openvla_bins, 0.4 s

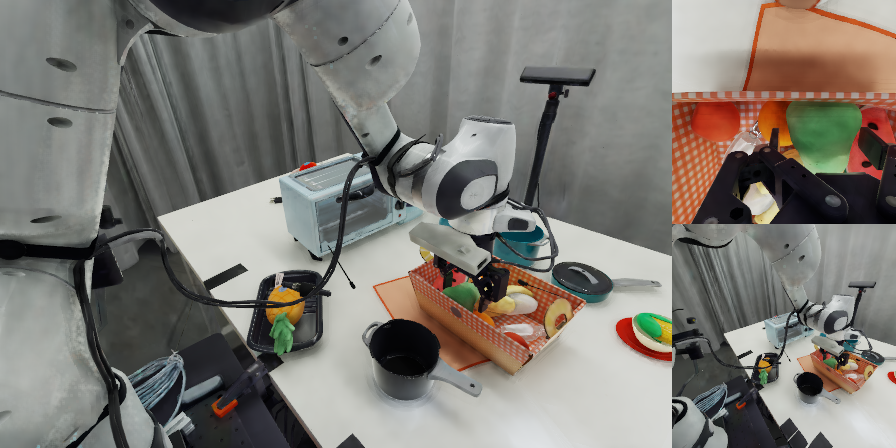R 251 145 676, 7 87 49, -57 -37 74, 79. Camera 557, -9 -86 -50

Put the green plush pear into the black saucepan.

128 129 128 128 128 128 228
